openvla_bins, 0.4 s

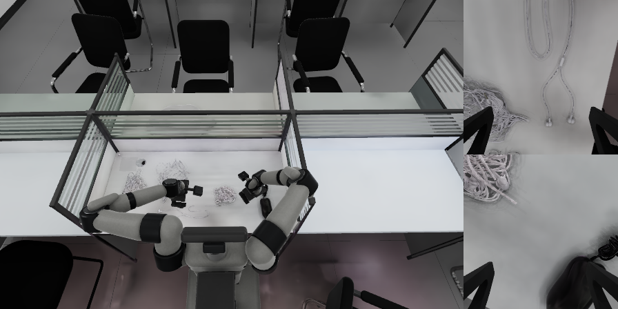R 99 216 1318, -11 46 88, 82 -47 34, 83. L -244 218 1251, 0 56 83, -3 83 -56, 89. Camera 1302, 1 -55 -83

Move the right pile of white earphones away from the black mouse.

91 116 129 117 93 83 251 106 110 152 128 134 139 252
